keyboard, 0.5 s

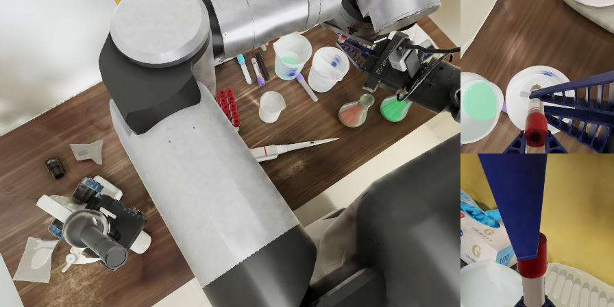R 234 589 398, -82 9 56, 50 -35 79, 10. L 222 542 383, 20 90 39, 89 -1 -45, 14. Camera 759, 0 97 26, 100 0 0

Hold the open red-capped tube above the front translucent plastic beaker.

R> d2 f19 w6 x10 L> a1 f1 x14
